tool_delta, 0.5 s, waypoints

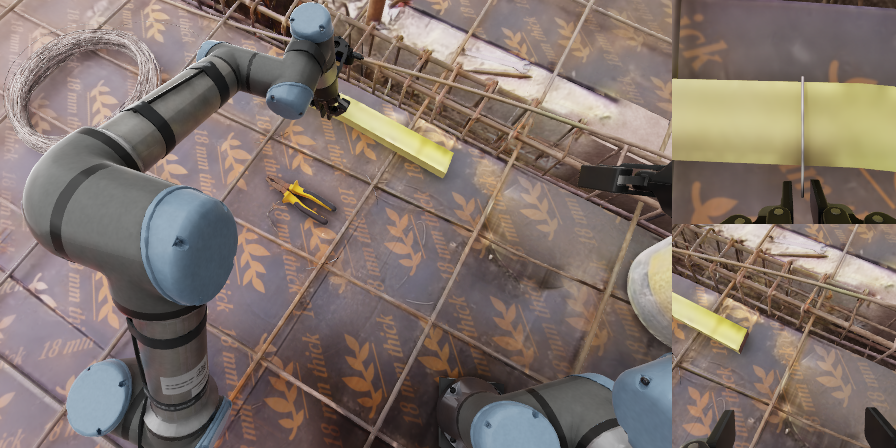R 362 448 202, 5 87 49, 100 -1 -8, 88. L -46 805 549, 4 100 7, 89 0 -45, 16. Camera 877, -3 96 29, 100 3 0

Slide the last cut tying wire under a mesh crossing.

L500501500500499501484
